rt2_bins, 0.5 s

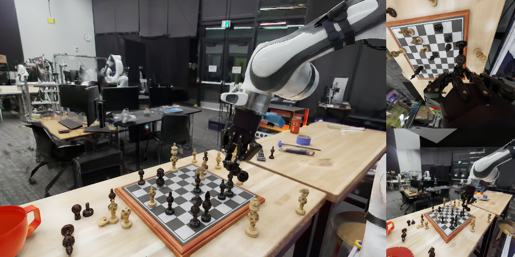R 370 2 170, 12 21 -97, -99 10 -10, 26. Camera 28 472 418, 72 -65 -25, -66 -75 5

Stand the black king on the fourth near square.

0 129 133 127 196 130 138 255
